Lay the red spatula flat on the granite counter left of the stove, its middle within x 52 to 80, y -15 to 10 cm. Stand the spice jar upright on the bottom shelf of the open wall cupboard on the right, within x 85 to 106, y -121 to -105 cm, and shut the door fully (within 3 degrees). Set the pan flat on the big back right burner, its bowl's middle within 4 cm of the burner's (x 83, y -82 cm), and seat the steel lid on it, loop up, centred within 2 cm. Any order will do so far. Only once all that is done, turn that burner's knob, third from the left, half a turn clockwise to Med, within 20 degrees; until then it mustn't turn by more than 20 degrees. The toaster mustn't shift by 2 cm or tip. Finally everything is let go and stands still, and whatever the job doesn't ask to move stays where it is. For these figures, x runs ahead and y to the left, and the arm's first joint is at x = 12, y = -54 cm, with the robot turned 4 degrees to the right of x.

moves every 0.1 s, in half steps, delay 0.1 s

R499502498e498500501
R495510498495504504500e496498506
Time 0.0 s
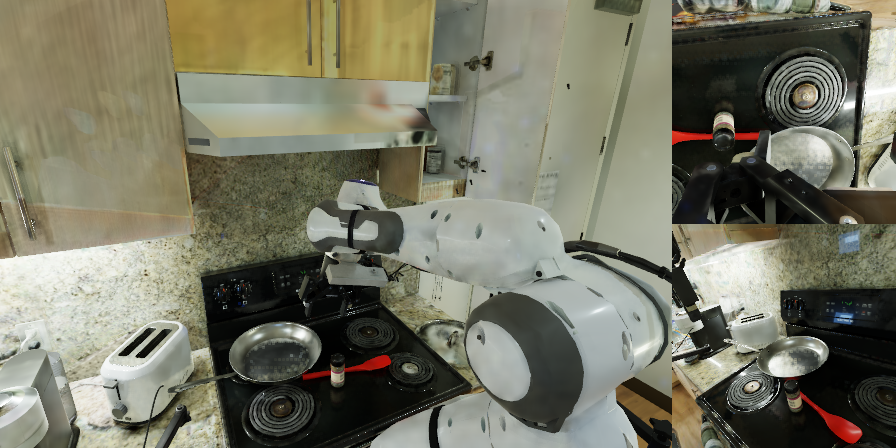C518 R497619433475597502408477468088e561549322

R489522494488508507500e490494513
R481534491480514515500e484490519
R474546489472520520500e476484531
R470556491465526525500e470482538
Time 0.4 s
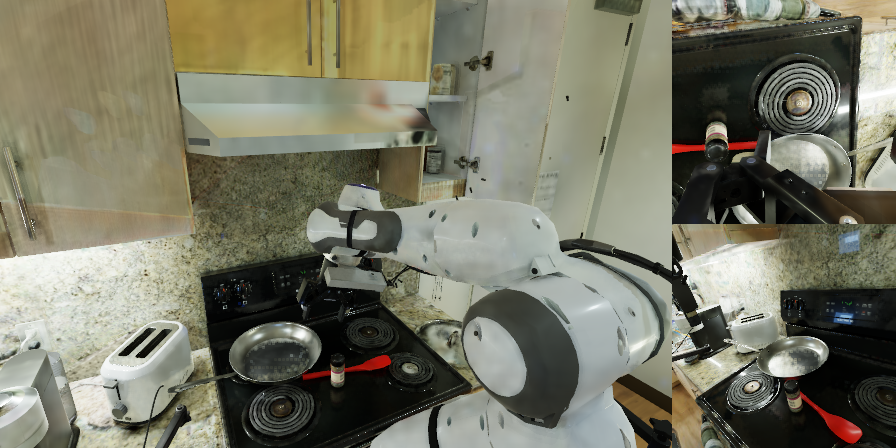C518 R494623431470595496409470473088e560548324

R467562494458532528500e464478549
R464564496453538532500e461478557
R461564501450544536500e460478566
R459564506444550538500e461478572
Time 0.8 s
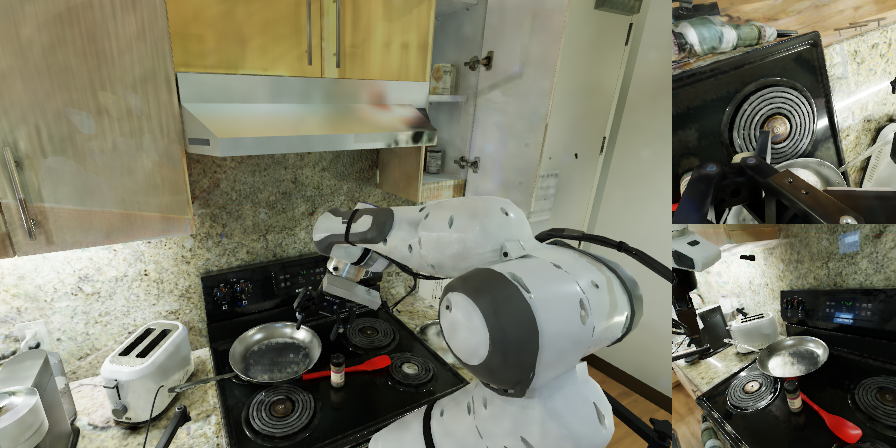C518 R489631429456588483411454492088e557546330

R460562514443556541500e461480579
R463558526441562541500e463482584
R468556539440568542500e466486590
R478554552440572544500e472490594
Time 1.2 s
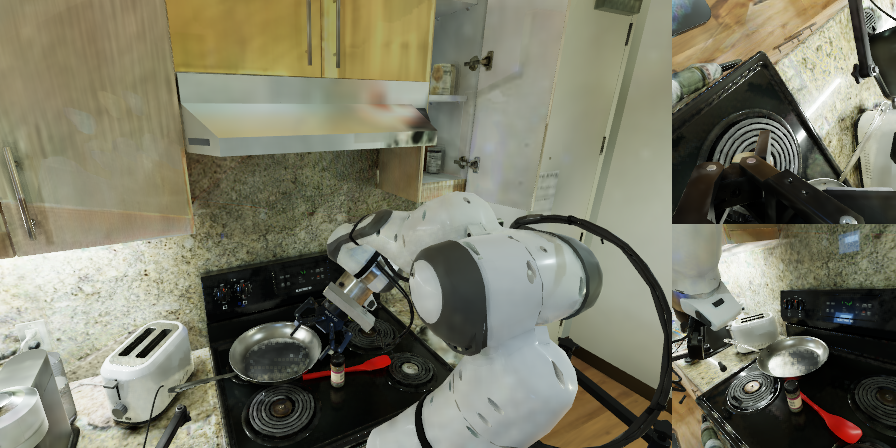C518 R483640430433570475426440530088e552544340

R490556565440578544500e476494599
R504558578440582542500e481498601
R521562587441584541500e485502601
R536566593442586539500e490506602
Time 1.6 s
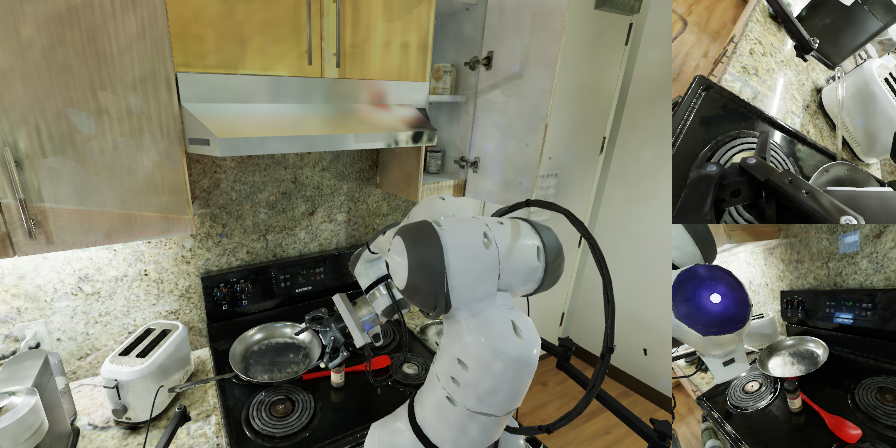C518 R480648438412546488460441570088e548543353

R554572594444586536500e495512599
R569578593447586535500e501514597
R582582588450584531500e508518592
R593586578453582528500e510520587
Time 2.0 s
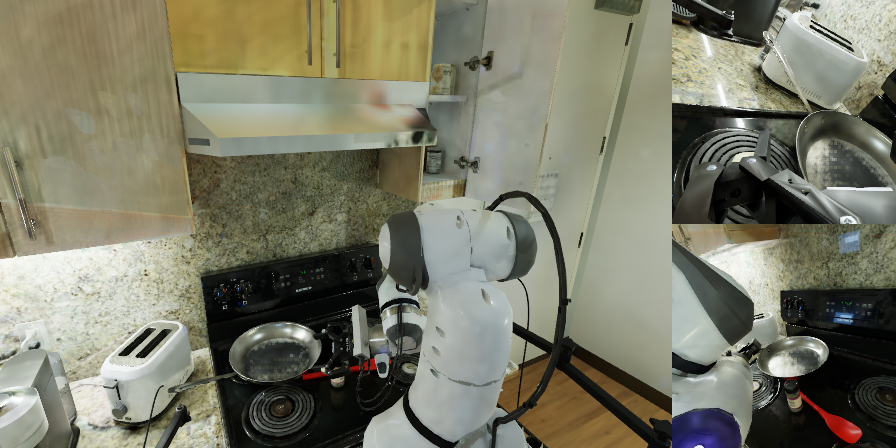C518 R489660453407528523511462592088e547544369

R602588568456578525500e513522579
R605586556460574523500e517524573
R605584545463570520500e518524564
R600578532468564517500e519522557
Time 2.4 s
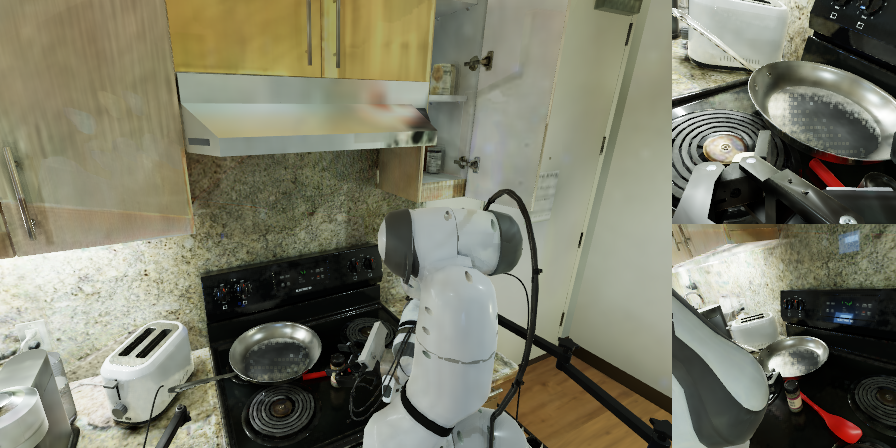C518 R502672461417525549545481587088e549547379

R587568522472554516500e517520547
R573556513477544514500e515518537
R556542509483534511500e511514528
R540526507489526509500e509508518
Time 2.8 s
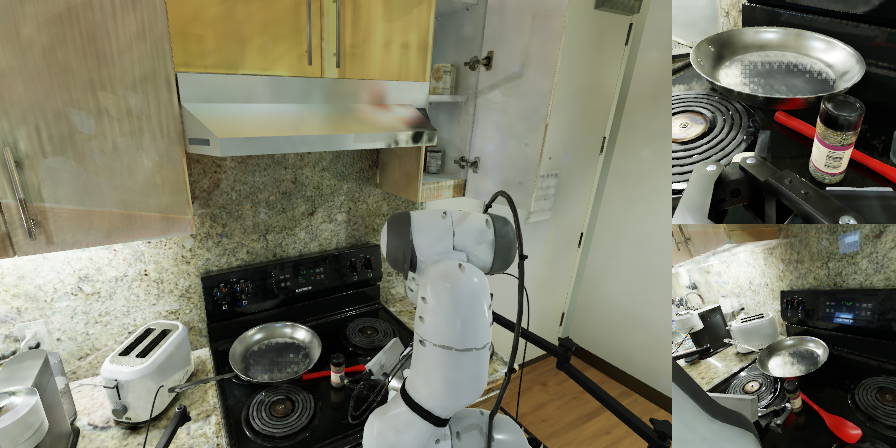C518 R514683463430529566567495574088e551550386

R525510507492516508500e506504508
R516500507496510506500
R509494505498506505500
R509492505498506505500
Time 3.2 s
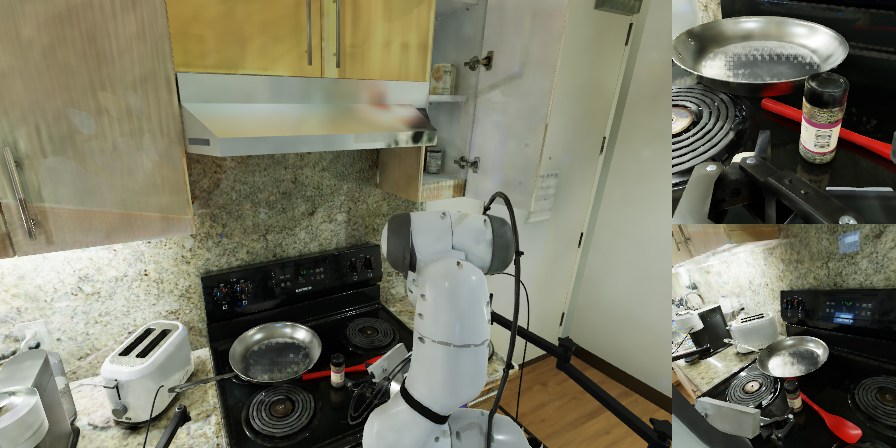C518 R517686464434530569572498569088e552551388

R509492505498506505500
R509492505498506505500
R506492504
R503494503
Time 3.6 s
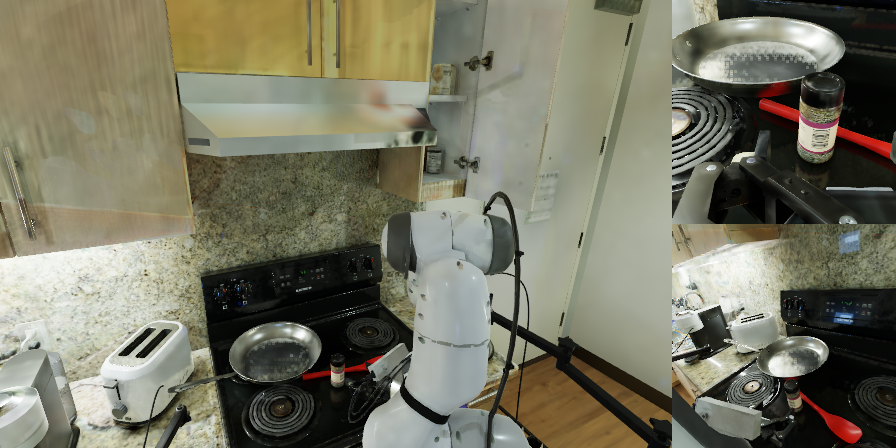C518 R518686464435530570574500568088e552551388

R501494502
R497494499
R496494500
R497494499
